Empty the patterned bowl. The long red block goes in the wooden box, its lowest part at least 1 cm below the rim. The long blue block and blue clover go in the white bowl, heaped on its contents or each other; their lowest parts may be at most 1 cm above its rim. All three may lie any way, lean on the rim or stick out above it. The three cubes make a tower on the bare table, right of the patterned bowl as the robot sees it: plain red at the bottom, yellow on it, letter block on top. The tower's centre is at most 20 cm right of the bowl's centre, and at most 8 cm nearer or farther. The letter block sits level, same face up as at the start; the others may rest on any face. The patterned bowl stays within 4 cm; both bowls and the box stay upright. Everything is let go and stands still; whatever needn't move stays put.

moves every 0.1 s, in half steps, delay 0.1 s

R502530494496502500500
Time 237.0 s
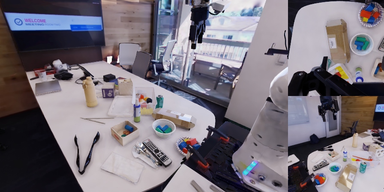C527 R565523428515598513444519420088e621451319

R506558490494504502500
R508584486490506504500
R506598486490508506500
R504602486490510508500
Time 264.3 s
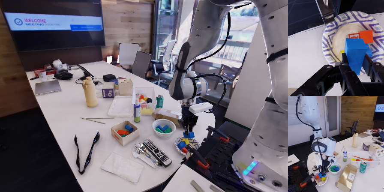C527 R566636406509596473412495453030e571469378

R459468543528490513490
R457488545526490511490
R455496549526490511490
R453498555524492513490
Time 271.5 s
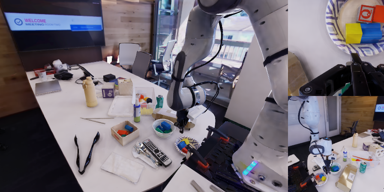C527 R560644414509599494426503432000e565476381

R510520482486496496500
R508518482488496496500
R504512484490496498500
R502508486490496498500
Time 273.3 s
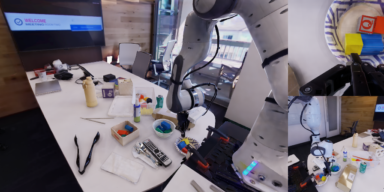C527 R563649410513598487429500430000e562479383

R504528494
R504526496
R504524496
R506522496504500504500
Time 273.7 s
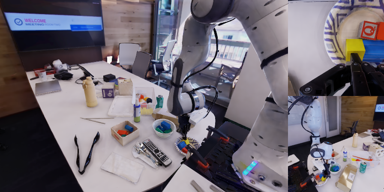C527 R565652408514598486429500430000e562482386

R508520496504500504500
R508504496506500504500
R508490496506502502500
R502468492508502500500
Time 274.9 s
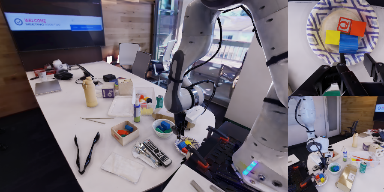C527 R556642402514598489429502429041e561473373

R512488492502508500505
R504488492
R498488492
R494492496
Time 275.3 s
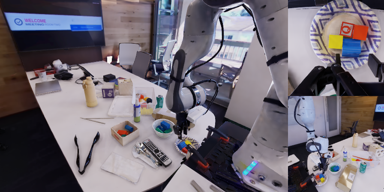C527 R559641402514598488427502432051e561472373

R494496498
R494500498
R496502500
R498504500
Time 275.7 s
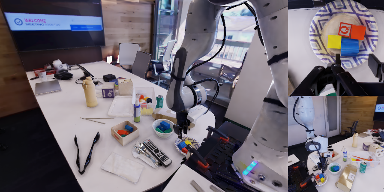C527 R558639401513598489427502432051e562470372

R498504502
R500504502
R500504502
R500504502
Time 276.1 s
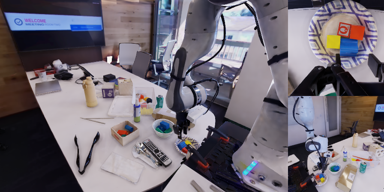C527 R558639401513598489427502432051e562470372

R502504502
R502504502
R502504502
R502504502
R502504502
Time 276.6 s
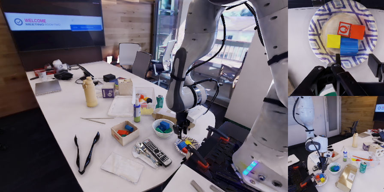C527 R558639401513599489427502432051e562471372

R502504502
hold
hold
hold
hold
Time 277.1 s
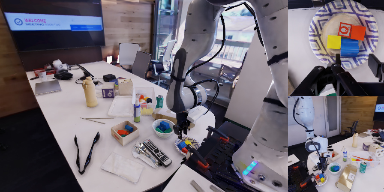C527 R558640401514598489427503432051e562471373

hold
R498522504490500496500
R498544504478500494500
R500560500478500494500
R504570498484498496500
R508564494488496496500
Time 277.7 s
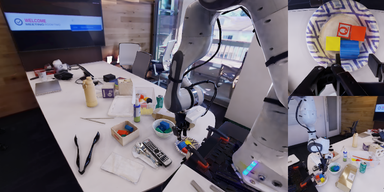C527 R558644401515598484425500433051e560475376

R508552492492494498500
R502536496496494500500
R500524502498494500500
R500514502
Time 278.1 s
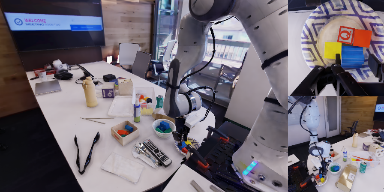C527 R560652399517597480425499433051e558481381

R500510502
R500506504
R500504504
R500502506
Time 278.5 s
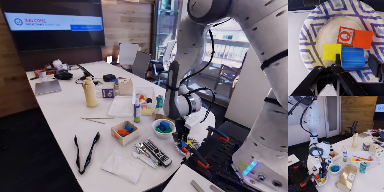C527 R560653399517597480426499433051e557483382

R498502506
R498500506
R500500504
R500500502498498502460
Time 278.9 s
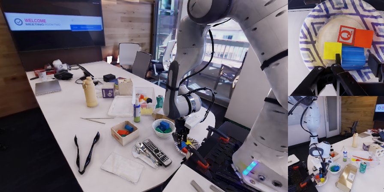C527 R559653399517597480426499432051e557483382

R502500500498498500460
R500500500498500500460
R500500498500500500461
R500500498500500500461
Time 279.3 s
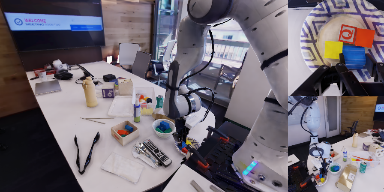C527 R560653400516597480427499432039e558483382

R500500498500500500461
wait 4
R500476498500502500490
R500450500
R496424502504518500490
R496402502508532500490
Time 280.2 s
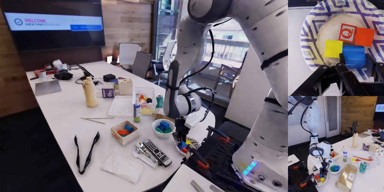C527 R559652401516597481426499432039e558481381

R492394500510544500490
R486394498510550502490
R474414505510554502490
R464432513510554502490
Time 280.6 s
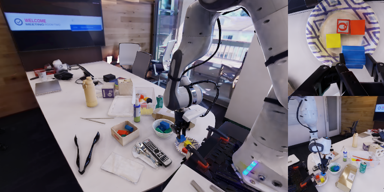C527 R557642404512598484415501447039e562473376

R453454525510554502490
R447470533510554500490
R439480541510554500490
R433486549510556500490
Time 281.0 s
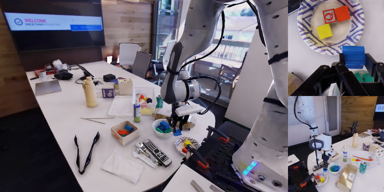C527 R550636409506599489405503470039e563469372

R431490550508556502490
R433496553508554500490
R453500537504540500490
R457504535504536498490
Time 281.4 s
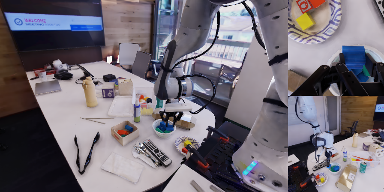C527 R541634417502600493400502495039e561470370

R459504531504536498490
R459504531506536500490
R468502521504526500490
R472502519502522500490
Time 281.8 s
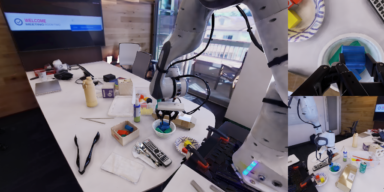C527 R535635422501600497401501511039e558473370

R478502520502522498490
R478502520502520498490
R478502516502520498490
R478500512502518500490
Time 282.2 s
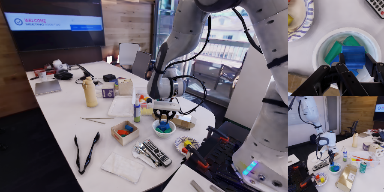C527 R533635425500600499402500519039e555475370

R478500512502518500490
R478500512502516500490
R482498512502514500490
R486498508500512498490
